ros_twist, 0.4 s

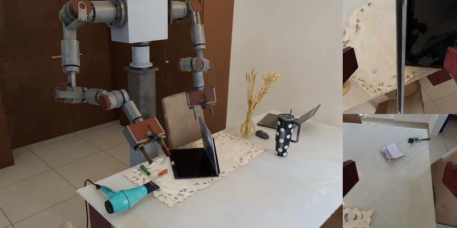R 623 -427 308, 75 -1 -66, 2 -100 3, 84. L 406 104 283, 11 13 -99, -59 -79 -17, 84. Base. Camera 1432 -1150 882, -67 66 -34, 70 71 0

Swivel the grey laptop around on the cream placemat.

right_twist: {linear: {x: 0.000, y: 0.000, z: 0.000}, angular: {x: 0.00, y: 0.00, z: 0.00}}
right_gripper: {position: 0.084}
left_twist: {linear: {x: 0.010, y: 0.020, z: -0.043}, angular: {x: 0.03, y: -0.01, z: 0.01}}
left_gripper: {position: 0.072}
cmd_vel: {linear: {x: 0.000, y: 0.000}, angular: {z: 0.000}}
